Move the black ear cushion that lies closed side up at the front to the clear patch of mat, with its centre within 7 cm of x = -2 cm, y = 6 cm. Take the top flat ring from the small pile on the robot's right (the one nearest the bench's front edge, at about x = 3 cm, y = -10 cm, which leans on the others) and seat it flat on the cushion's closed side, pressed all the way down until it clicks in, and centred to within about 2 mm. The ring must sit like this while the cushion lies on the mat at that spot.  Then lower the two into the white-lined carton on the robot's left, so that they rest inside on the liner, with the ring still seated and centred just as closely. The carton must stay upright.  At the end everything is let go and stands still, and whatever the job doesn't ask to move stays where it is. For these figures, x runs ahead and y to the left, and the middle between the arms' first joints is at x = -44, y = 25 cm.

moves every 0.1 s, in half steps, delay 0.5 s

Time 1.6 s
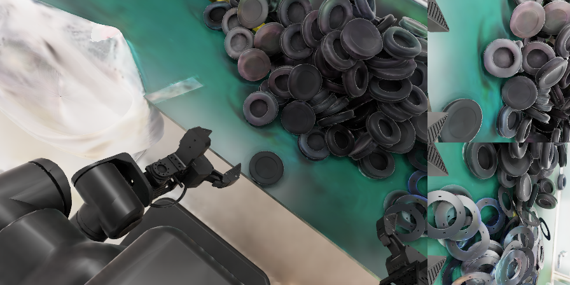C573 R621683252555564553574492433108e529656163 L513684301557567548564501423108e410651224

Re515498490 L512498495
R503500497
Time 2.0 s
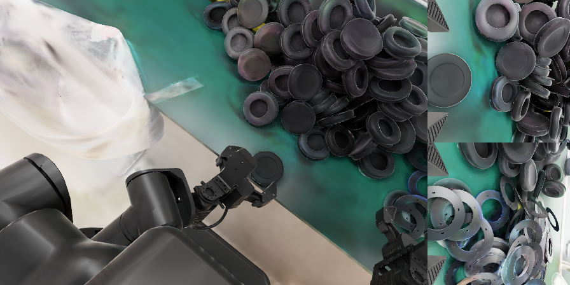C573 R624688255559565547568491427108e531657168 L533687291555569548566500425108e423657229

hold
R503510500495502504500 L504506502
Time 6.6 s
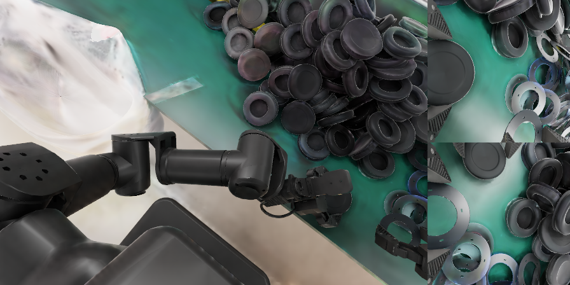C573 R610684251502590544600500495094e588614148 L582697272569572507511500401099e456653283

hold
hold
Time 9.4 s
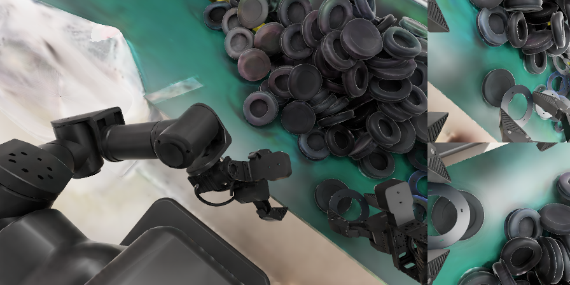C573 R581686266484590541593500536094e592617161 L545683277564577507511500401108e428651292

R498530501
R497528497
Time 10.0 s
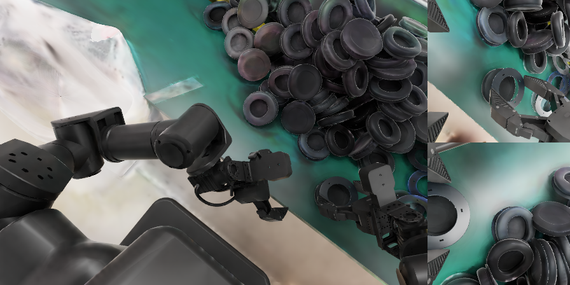C573 R578692275484590542593499536094e590623169 L545683277564576507511500401108e429651292

R497512497
R499506498
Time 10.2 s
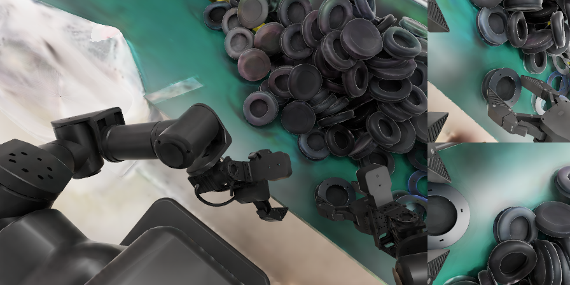C573 R578694275484590542593499536094e590624169 L545683277564576507511500401108e429651292

R499506498
R499506498
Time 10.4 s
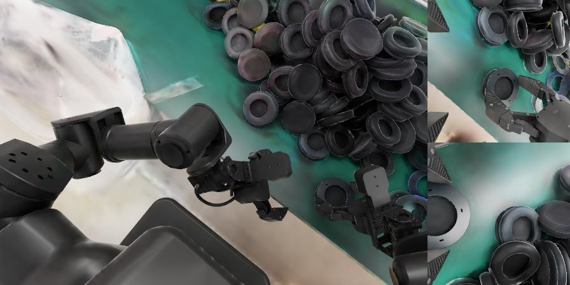C573 R578696275484590542593499536094e589624169 L545683277564576507511500401108e429651292

R499504498
R499504498
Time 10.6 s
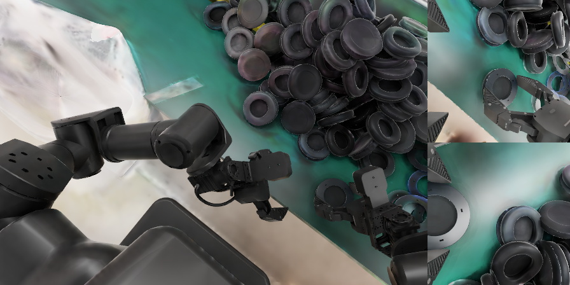C573 R578698274484590542593499536095e589624168 L545683277564576507511500401108e429651292

R499504498
R499504498
R499504498
R499504498
R499504498
R499504498
R499504498
R499506498
R499506498
R499508498
R497510497
R497510497
R497508497
R497508497
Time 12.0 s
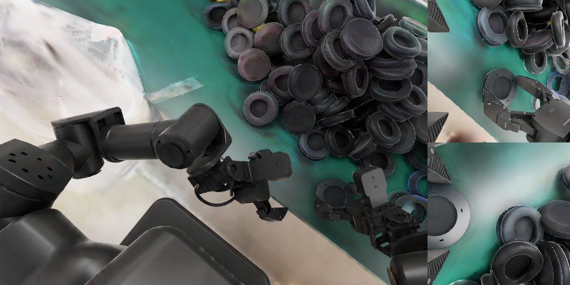C573 R578698275484590542593499536095e589625169 L545683277564576507511500401108e429651292

R497508497
R497508497
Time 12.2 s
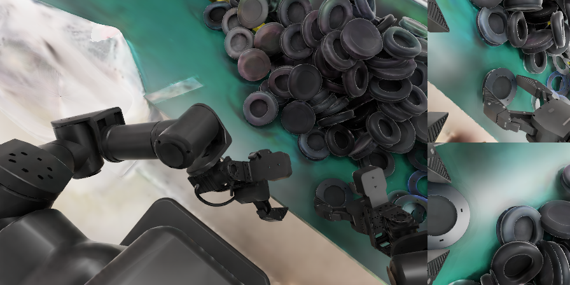C573 R578698275484590542593499536095e589625169 L545683277564576507511500401108e429651292

R497508497
R497508497
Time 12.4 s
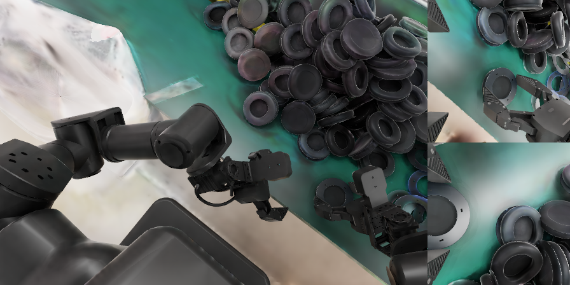C573 R578698275484589542593499536095e589625168 L545683277564576507511500401108e429651292

R499508496
R499508496
R498508494
R498508494
R499508496
R499508496
R498506494497500500514
R498504494497500500514
R499494493498500501511
R502478496500500500505 Le498486523
R517460486 Le497482527
R527446476 L497502505
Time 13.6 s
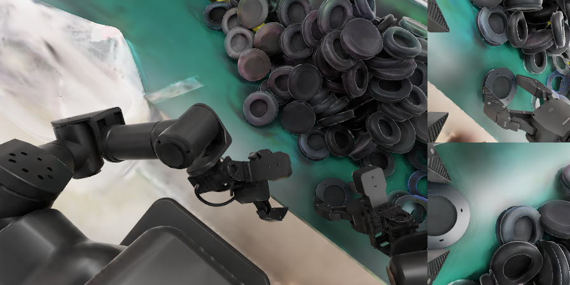C573 R578698275484589542593499536096e589625169 L545683277564576507511500401108e429651292

R557446456
R575456440 L503500500
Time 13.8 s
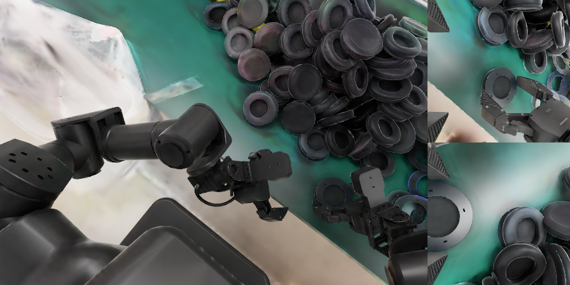C573 R578699274484590541593500536105e589625169 L545683277564576507511500401108e428651292

R590466427 L520502496
R593470421 L536502493500500503500e543496513
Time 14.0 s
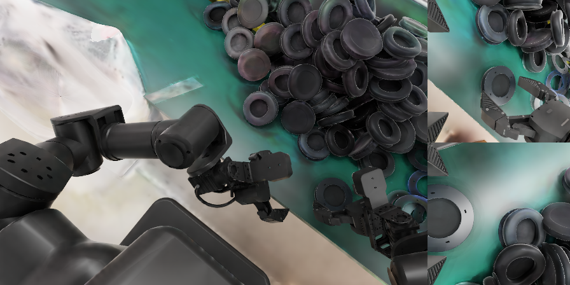C573 R578697273483590540593501537108e590623168 L545683276564576507511499401108e428650293

R595472420 L562504489e572496509
R590474424 L581506490500500503500
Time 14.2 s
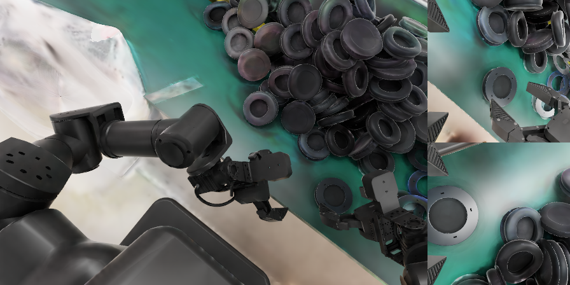C573 R581692270483590541593501537108e591619164 L545684277564577507511500401108e428650294

R568482444 L588508485498500504500
R547488459 L587508488500500506500
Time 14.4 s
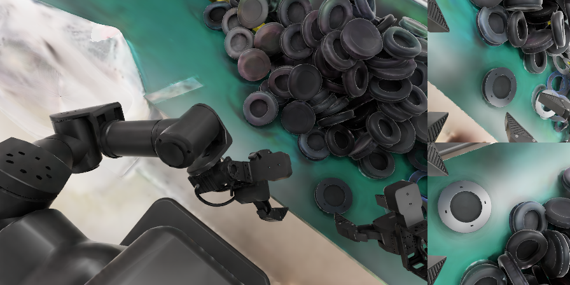C573 R588687264483590541593500537108e593612157 L546684277564577507511500401108e429650294

R520494480 L584508490
R509498492 L581508490501500504500e580468510
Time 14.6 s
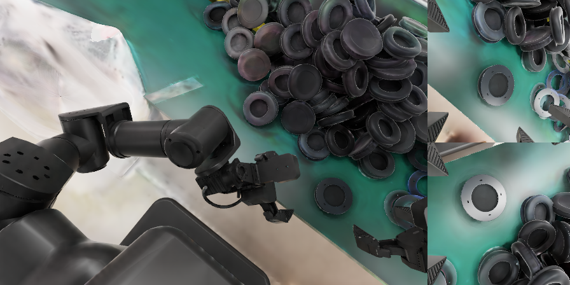C573 R597684256483589541593500537108e594602150 L550684276563577507511500401108e434650294

L557508493e557468517
L538504501
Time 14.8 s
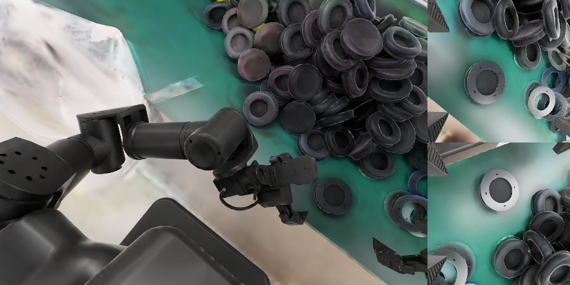C573 R605682249484590541593500537108e593594146 L559685274563578506511499401108e443650294

L517504504
L507500502
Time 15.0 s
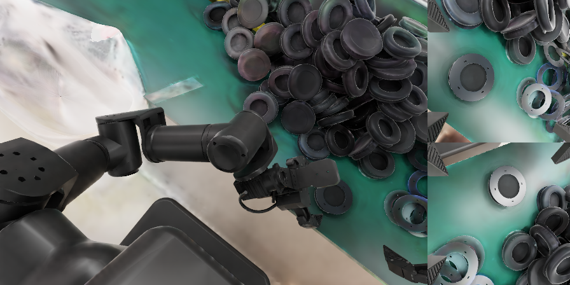C573 R609681246484590541593500536108e593589144 L567685272561579506511499401108e453649292

L501502504
L501502504
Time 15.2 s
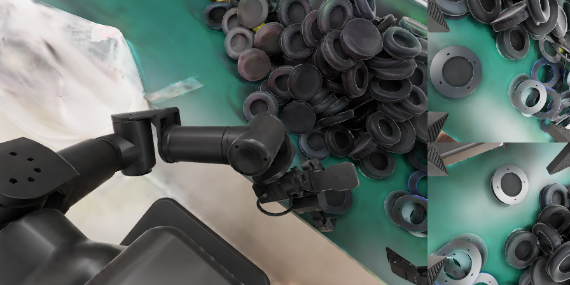C573 R609681246484590541593500536108e593589144 L575686271560580506511499401108e460647292

hold
hold
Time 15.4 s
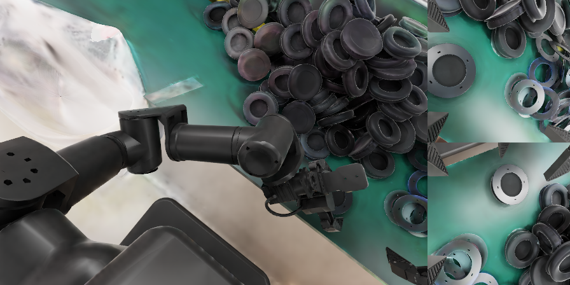C573 R609681246484590541593500536108e593589144 L578686271560580506511499401108e463645293

L498502504
L498502504
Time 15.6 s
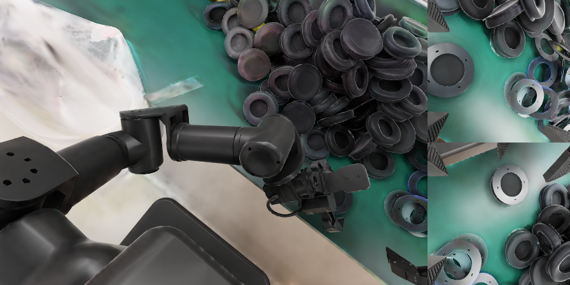C573 R609681246484590541593500536108e593589144 L578686271560580506511499401108e464645293

hold
hold
hold
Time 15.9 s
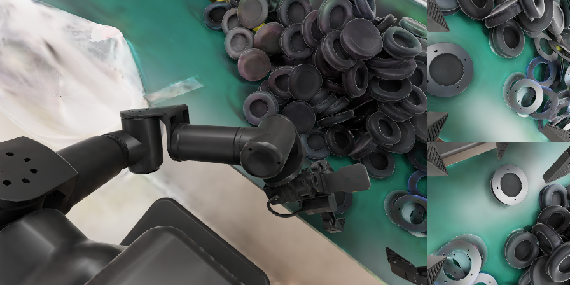C573 R609681246484590541593500536108e593589144 L579686270560580506511500401108e464645293

L504508502
L507518502
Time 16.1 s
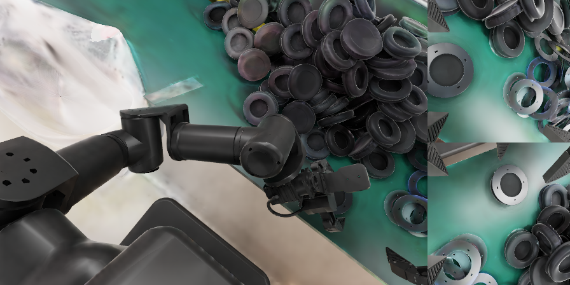C573 R609681246484590541593500536108e593589144 L579686271560580506511500401108e464645293

L511534504
L515546505
L512544505e506490510
L510536502e506490510
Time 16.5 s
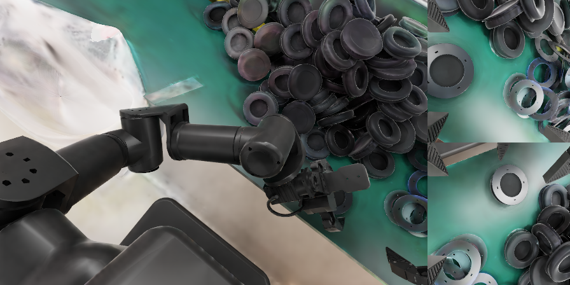C573 R609681246484590541593500536108e593589144 L579687271560580506511500401108e464644293

L507524502
L503516500
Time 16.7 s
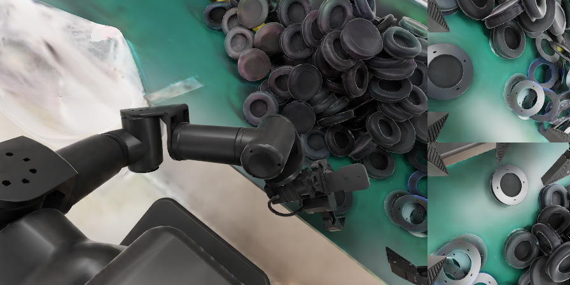C573 R609681246484590541593500536108e593589144 L580689271560580506511500401108e464644293

L502504499500500500460
L502500496500500500460
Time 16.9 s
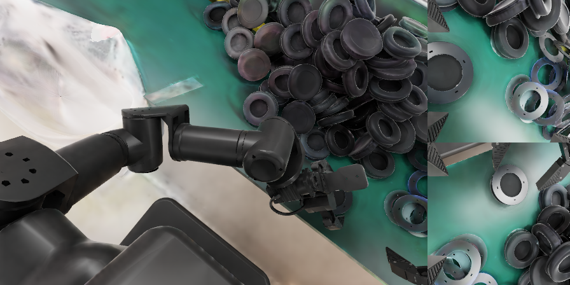C573 R609681246484590541593500536108e593589144 L581693272560580506511500401108e464644294

L502498496500500500460e505492509
L502498496500502500460e504492510
